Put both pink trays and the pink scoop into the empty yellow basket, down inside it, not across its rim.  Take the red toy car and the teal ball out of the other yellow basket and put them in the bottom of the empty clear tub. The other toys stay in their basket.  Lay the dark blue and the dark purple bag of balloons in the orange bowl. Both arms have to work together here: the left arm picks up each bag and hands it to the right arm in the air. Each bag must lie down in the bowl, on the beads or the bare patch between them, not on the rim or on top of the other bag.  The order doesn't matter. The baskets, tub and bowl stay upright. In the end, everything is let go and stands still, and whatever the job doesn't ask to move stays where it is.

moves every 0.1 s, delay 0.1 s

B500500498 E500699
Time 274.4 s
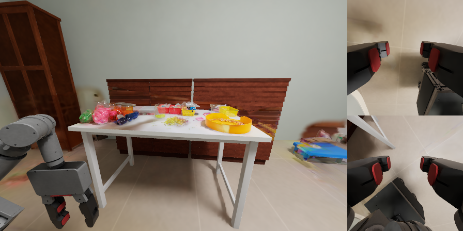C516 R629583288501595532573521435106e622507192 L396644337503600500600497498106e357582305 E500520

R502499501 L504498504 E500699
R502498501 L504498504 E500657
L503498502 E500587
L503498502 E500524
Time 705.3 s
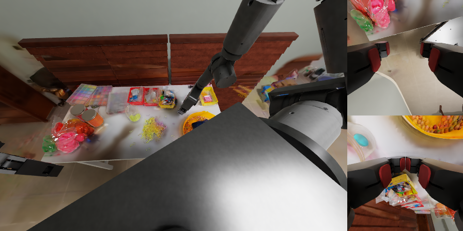C558 R512668365474595516452502412026e547497327 L371618265499600499597500477106e345551224 E468558

hold
R500500500500500500505
R500500500500500500528
hold
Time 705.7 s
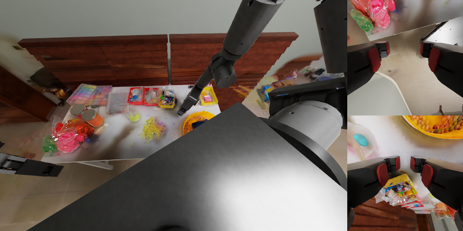C558 R512668366475595516452502412036e547497327 L371618265499600499597500477106e345551224 E468558

R500500500500500500508
R500500500500500500516
hold
R500500500500500500508
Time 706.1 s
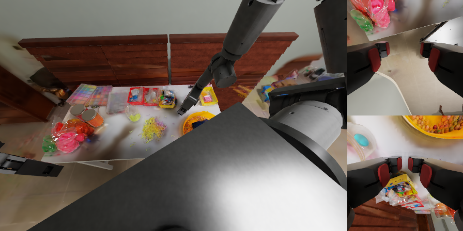C558 R513668366475595516452502412027e547497327 L371618265499600499597500477106e345551224 E468558

R500500500500500500515
hold
R500500500500500500508
R500500500500500500514
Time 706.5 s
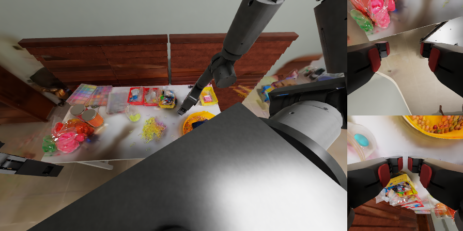C558 R513668366475595516452502412034e547497327 L371618265499600499597500477106e345551224 E468558

hold
R500500500500500500509
R500500500500500500516
hold
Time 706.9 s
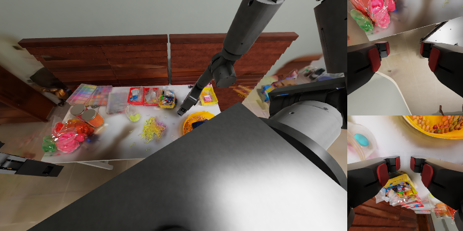C558 R513668366475595516452502412035e547497327 L371618265499600499597500477106e345551224 E468558

R500500500500500500507
R500500500500500500514
hold
R500500500500500500509
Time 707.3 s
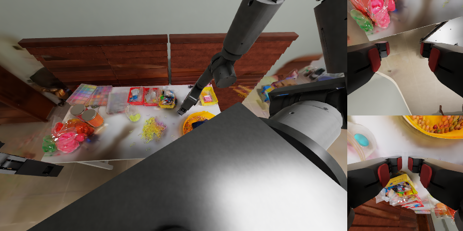C558 R512668366475595516452502412026e547497327 L371618265499600499597500477106e345551224 E468558

R500500500500500500515
hold
R500500500500500500508
R500500500500500500513
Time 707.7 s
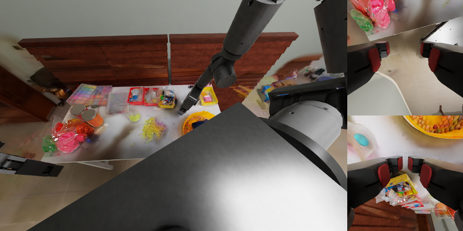C558 R512668366475595516452502412026e547497327 L371618265499600499597500477106e345551224 E468558

hold
R500500500500500500508
R500500500500500500511
hold
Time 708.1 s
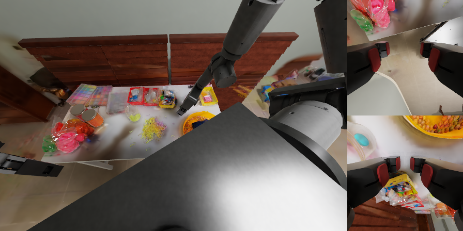C558 R512668366475595516452502412033e547497327 L371618265499600499597500477106e345551224 E468558

R500500500500500500510
R500500500500500500508
hold
R500500500500500500513
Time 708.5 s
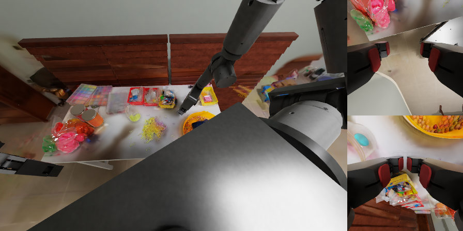C558 R512668366474595516452502412029e547497327 L371618265499600499597500477106e345551224 E468558

hold
hold
R500500500500500500516
hold
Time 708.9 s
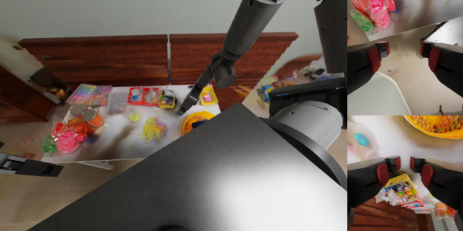C558 R512668366474595516452502412040e547497327 L371618265499600499597500477106e345551224 E468558

hold
R500500500500500500517
hold
hold
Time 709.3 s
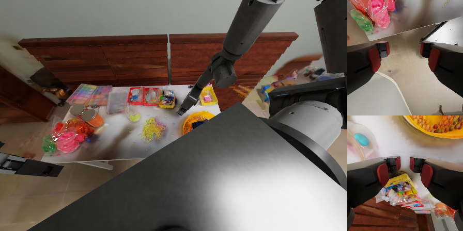C558 R512668366474595516452502412025e547497327 L371618265499600499597500477106e345551224 E468558

R500500500500500500519
hold
hold
R498489498499500501517
